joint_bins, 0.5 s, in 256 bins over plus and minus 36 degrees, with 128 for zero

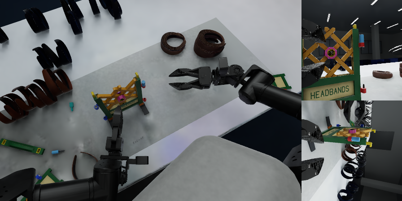R joints -15 -62 44 -80 -49 -30 43, 465 -228 179, 47 86 -20, 88 -46 11, 32. L joints -70 35 -129 -121 15 62 70, 437 26 182, 87 -50 2, 4 4 -100, 44. Camera 165 21 872, 34 -17 -93, -44 -90 0

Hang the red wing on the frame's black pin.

179 126 55 143 122 192 110 89 128 128 128 128 128 128 128 121
